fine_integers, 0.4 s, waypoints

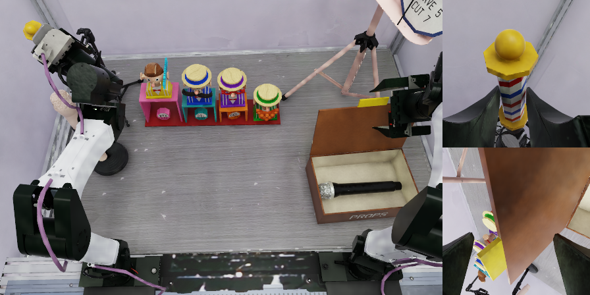R 331 -353 237, 54 9 -83, -83 -6 -55, 86. L 409 397 426, 55 78 31, 68 -63 38, 27. Camera -167 13 957, 49 3 -87, -2 -100 -4
33070,-35283,23731,-19435,17810,-4848,8570,40950,39695,42586,-12642,-10293,-21562,2656

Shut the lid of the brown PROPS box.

31449,-35409,24179,-19449,17787,-4901,4161,40983,39654,42643,-12634,-10347,-21632,2
